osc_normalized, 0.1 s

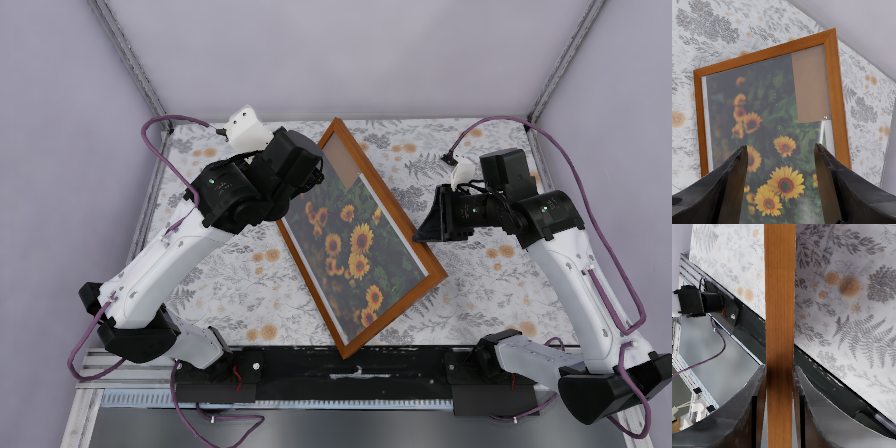R 199 -129 282, 30 71 -64, 36 -71 -61, 20. L 278 111 376, 85 6 -53, 34 -83 45, 51. Camera -158 19 959, 49 2 -87, 1 -100 -2

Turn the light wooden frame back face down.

[-0.026, 0.077, 0.044, -0.062, -0.028, -0.002, 1.00, 0.051, -0.009, 0.019, 0.017, 0.010, 0.003, -0.19]
